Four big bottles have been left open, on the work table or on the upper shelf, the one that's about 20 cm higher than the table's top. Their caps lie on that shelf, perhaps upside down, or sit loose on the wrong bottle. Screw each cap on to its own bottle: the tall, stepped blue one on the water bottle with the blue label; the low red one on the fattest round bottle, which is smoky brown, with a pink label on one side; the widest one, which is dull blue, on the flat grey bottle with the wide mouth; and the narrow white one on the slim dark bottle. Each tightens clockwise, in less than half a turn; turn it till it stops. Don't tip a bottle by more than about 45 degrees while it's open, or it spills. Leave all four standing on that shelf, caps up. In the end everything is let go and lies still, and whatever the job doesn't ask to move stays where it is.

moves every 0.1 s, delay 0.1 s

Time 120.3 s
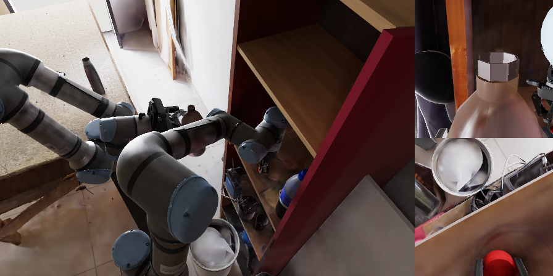C553 R552747398500600500515500599031 L490698421590526535536500407082

R469462492500494500490
R454453488500491500490
R442448485500489500490
R434446483500488500490
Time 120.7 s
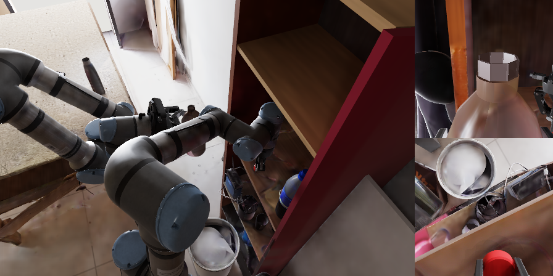C553 R544739396500600500510500599031 L490698421590526535536500407082

R430445481500487500490
R445458485500490500490
R445457485500489500490
R444456486500489500490
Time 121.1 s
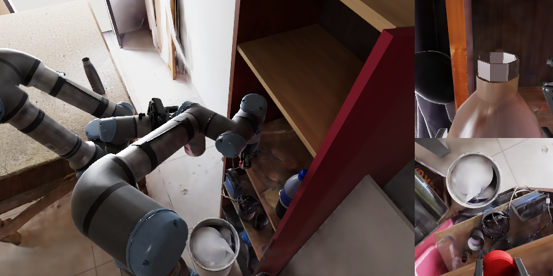C553 R529727393500600500501500600031 L490698421590526535536500407082

R443448491500488500490
R443440496500487500490
R449432507500487500490
R455425517501487500490
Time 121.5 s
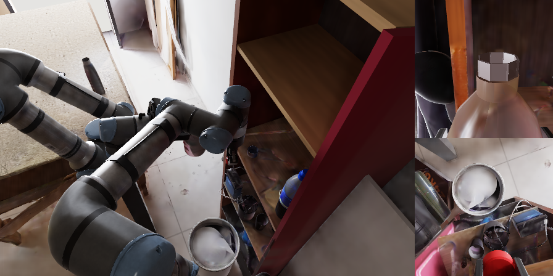C553 R514712391500600499489501599031 L490698421590526535536500407082

R460421524501487500490
R471438520501490500490
R472436523501489500490
R472435525500489500490
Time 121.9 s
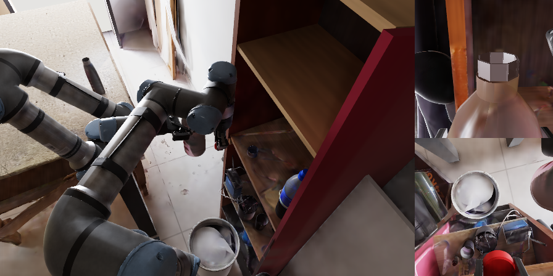C553 R507698396500600500481500598031 L490698421590526535536500407082

R469429530500488500490
R464430536500488500490
R460432540500487500490
R464449535500490500490
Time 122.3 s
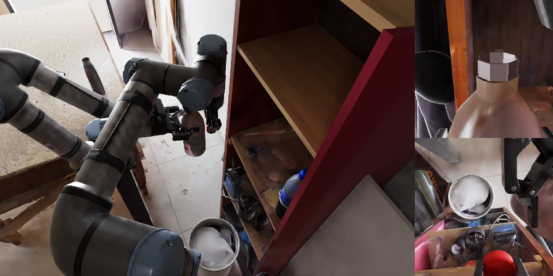C553 R499682403500600500471500596031 L490698421590526535536500407082

R471464529500493500490
R477478522500496500490
R483487517
R486492514
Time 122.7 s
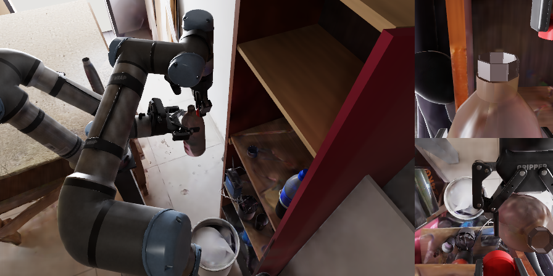C553 R492674411500600500466500594031 L490698421590526535536500407082

R489494512500499500490
R490495510
R491496509
R492496508500499500490
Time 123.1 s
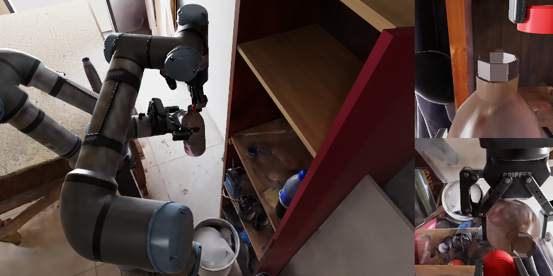C553 R490673413500600500465500594031 L490698421590526535536500407082

R493497507
R494497507
R495497505
R496498504
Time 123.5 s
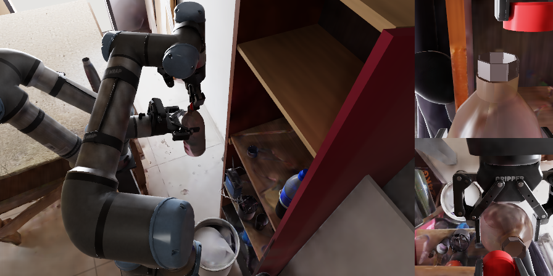C553 R488672415500600499464500593031 L490698421590526535536500407082

R496499504
R496499504
R496499504
R496499504
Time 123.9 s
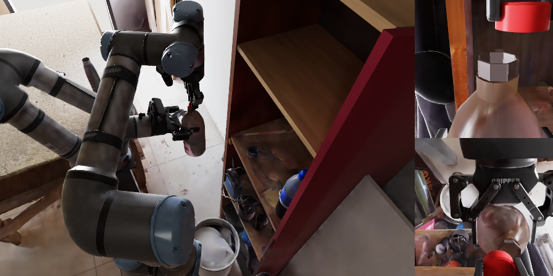C553 R487672416500600499464501593031 L490698421590526535536500407082

R497499504
R497499504
R497499503
R497499503
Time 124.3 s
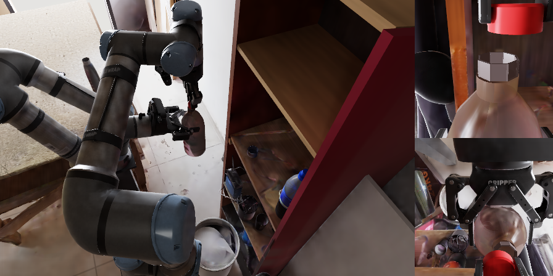C553 R486673416500600499464501593031 L490698421590526535536500407082

R497499503
R497499503
R497499503
R497499504
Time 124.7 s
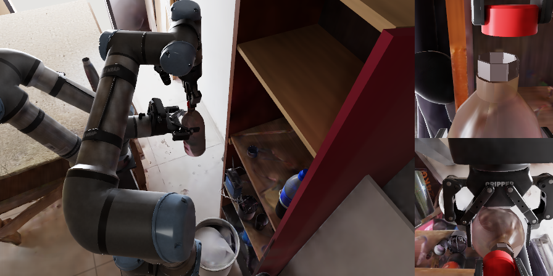C553 R485673417500600499464501593031 L490698421590526535536500407082

R497499504
R498499503
R499499502
R499499501
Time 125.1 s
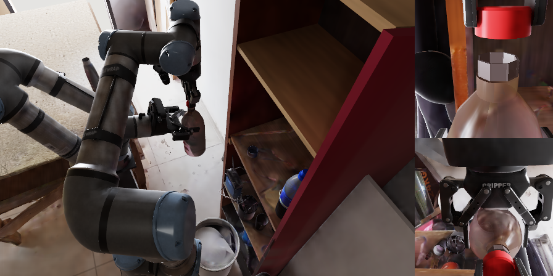C553 R485673418500600499464501593031 L490698421590526535536500407082

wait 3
R500501501
R501503501
R501505501
R501507500
R501508500
R501508499
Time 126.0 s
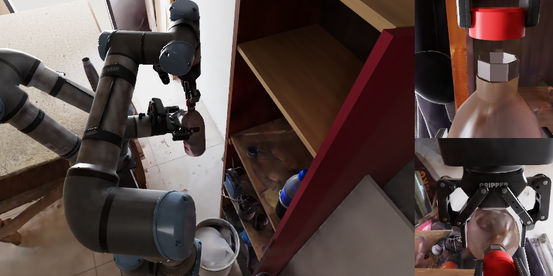C553 R485674418500600500464500593031 L490698421590526535536500407082

R501507499
R501507499
R501506499
R501506499
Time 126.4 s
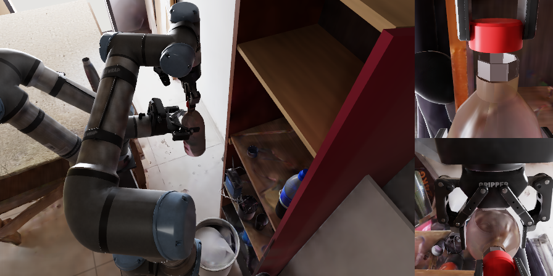C553 R485675419500600500464500593031 L490698421590526535536500407082

R501505499
R501504499
R501504498
R501504498
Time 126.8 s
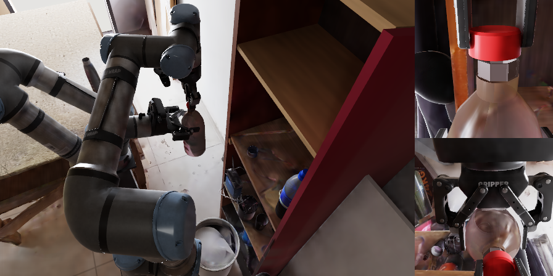C553 R485676419500600500464500593031 L490698421590526535536500407082

R500505498
R500505499
R500505499
R500505500
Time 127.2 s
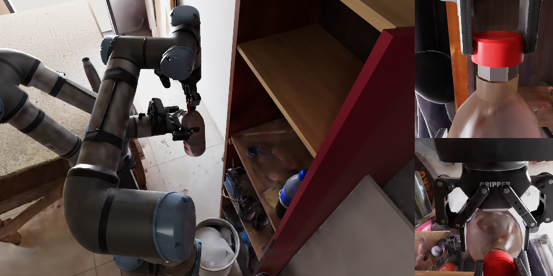C553 R485677418500600499464500593031 L490698421590526535536500407082

R500503500
R500502500
hold
hold
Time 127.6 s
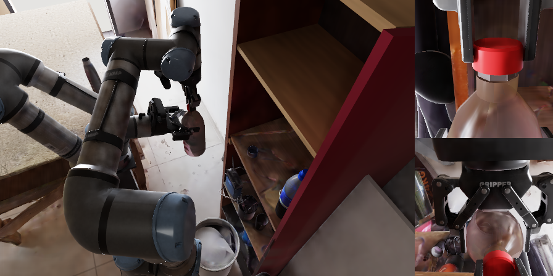C553 R485678418500600500464500593031 L490698421590526535536500407082

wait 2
R501501499
R501503499
R501504499
R501504499500514500490
R500503499500529500490
R500503500500544500490
R500503500500553500490
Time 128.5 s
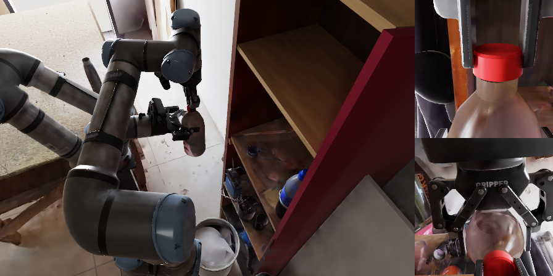C553 R485679418500600500478500597031 L490698421590526535536500407081

R500503500500558500490
R500503500500561500490
R500503499500562500490
R500502499500562500490
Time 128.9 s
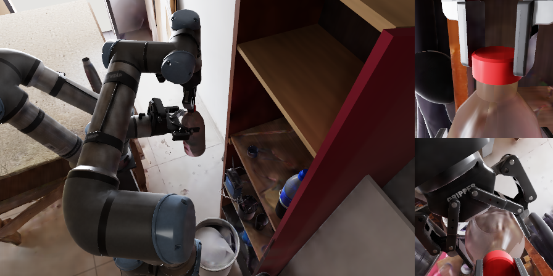C553 R485679418500600500532500595031 L490698421590526535536500407081

R500502499500563500490
R500502499500563500490
R500502499499563500490
R500502499499562500490
